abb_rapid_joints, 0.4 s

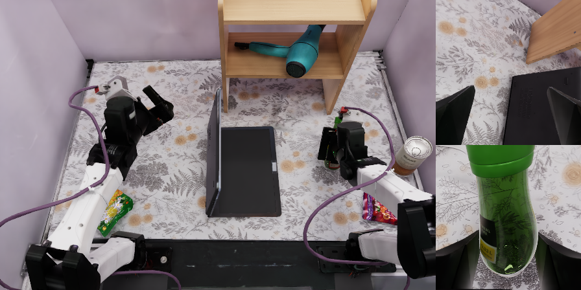R joints 8 73 29 2 12 11, 320 -288 56, 76 -10 -65, -14 -99 -1, 62. L joints -10 62 51 -13 -4 -36, 353 236 233, 91 -9 -41, 14 -85 51, 90. Camera -171 24 959, 49 5 -87, 1 -100 -5
T_ROB_R: MoveAbsJ [7.8,73.1,29.1,2.4,11.7,11.0], vmax, fine, tool0;
T_ROB_R: g_MoveTo 61.9;
T_ROB_L: MoveAbsJ [-9.5,62.1,50.8,-13.0,-3.5,-35.9], vmax, fine, tool0;
T_ROB_L: g_MoveTo 90.0;

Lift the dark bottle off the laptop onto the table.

T_ROB_R: MoveAbsJ [-0.1,79.8,23.3,37.1,8.2,4.4], vmax, fine, tool0;
T_ROB_R: g_MoveTo 21.0;
